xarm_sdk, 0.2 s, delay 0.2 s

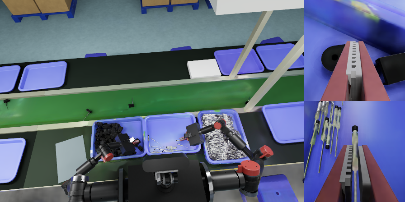R 343 -179 58, 0 71 -71, 100 4 4, 5. L 361 148 40, 30 -66 -68, -90 -43 2, 0. Camera -99 41 1347, 52 -2 -85, -8 -100 -3
right.set_servo_cartesian([343.2, -179.0, 58.0, 176.4, -45.0, 94.7])
right.set_gripper_position(56)
left.set_servo_cartesian([360.9, 148.2, 40.3, 178.0, -46.9, -62.8])
left.set_gripper_position(0)

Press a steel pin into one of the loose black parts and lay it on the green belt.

right.set_servo_cartesian([346.3, -180.2, 61.9, 214.7, -31.0, 35.6])
right.set_gripper_position(0)
left.set_servo_cartesian([360.0, 145.0, 37.3, 177.5, -46.9, -62.5])
